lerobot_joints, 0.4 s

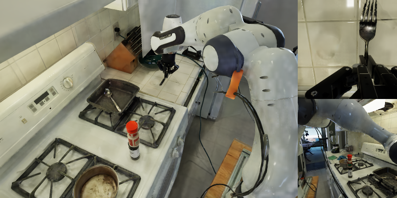R joints -29 39 -4 -85 5 125 -134, 603 -385 84, 2 1 -100, -99 -16 -2, 10. Camera 155 390 777, 42 -57 -71, -80 -60 0
{"j1.pos": -29.3, "j2.pos": 39.2, "j3.pos": -4.4, "j4.pos": -85.4, "j5.pos": 5.2, "j6.pos": 125.2, "j7.pos": -134.1, "grip.pos": 11}

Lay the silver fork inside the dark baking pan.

{"j1.pos": -24.0, "j2.pos": 35.5, "j3.pos": -5.1, "j4.pos": -85.5, "j5.pos": 3.9, "j6.pos": 121.1, "j7.pos": -121.1, "grip.pos": 0}
